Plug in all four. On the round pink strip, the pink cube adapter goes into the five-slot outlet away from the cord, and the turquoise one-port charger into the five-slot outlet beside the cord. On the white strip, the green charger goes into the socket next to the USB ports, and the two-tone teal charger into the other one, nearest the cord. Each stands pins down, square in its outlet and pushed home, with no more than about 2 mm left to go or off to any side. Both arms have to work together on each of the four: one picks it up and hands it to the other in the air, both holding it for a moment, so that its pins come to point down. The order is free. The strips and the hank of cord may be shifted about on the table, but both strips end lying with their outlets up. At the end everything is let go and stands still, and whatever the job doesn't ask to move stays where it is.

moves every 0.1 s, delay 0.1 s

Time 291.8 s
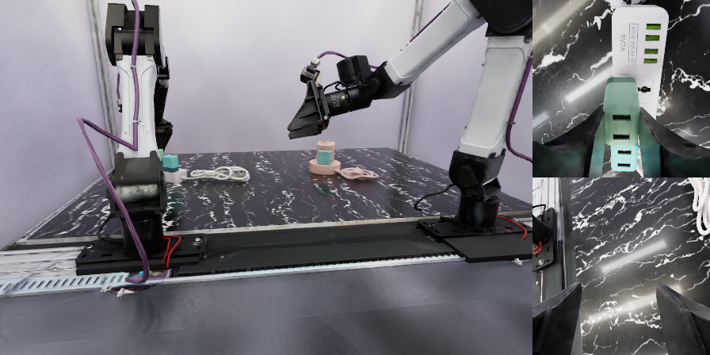C517 R514530438403525497509542590065 L417553475467593515546502589027

L502495502
L500495500
L499495499
L499496499
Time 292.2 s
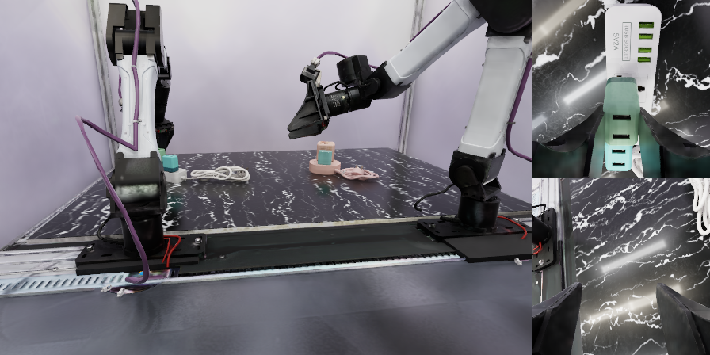C517 R514530438403525497509542590065 L418553476467593516546501589027

L499498499
hold
L499501499
hold
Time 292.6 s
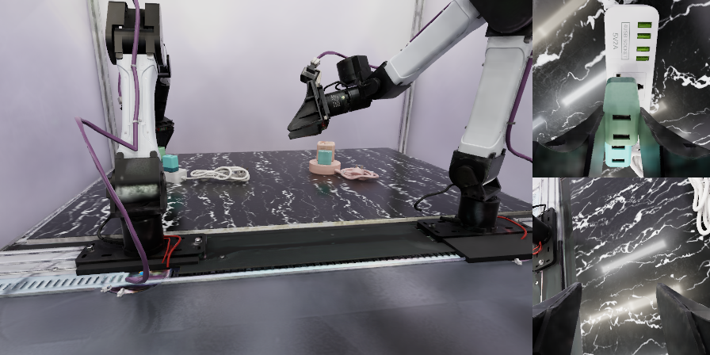C517 R514530438403525497509542590065 L418552476467593517546501589027

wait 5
L499502499
L499503499
L499504499498500500490
L500506499
L500507499
L500508499
L499510499497500500490
L499511499497500500490
L499511499497500500490
L499511499497500500490
L499511499497500500490
L499511499497500500490
L500511499
